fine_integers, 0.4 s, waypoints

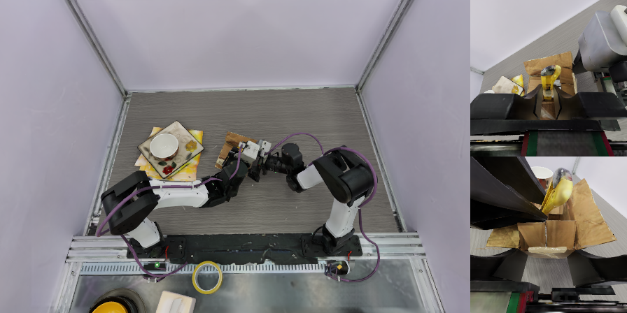R 306 -22 70, 35 92 -18, 94 -33 12, 80. L 299 14 140, 95 -22 -23, -30 -89 -36, 23. Camera -178 -1 944, 50 3 -86, -1 -100 -3
30565,-2199,7036,-15768,-12342,-14340,8050,29947,1384,14031,-22916,7168,-18851,2322

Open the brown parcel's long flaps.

30347,-2512,5606,-16346,-12235,-13795,4010,29930,140,15260,-22975,6916,-19967,0
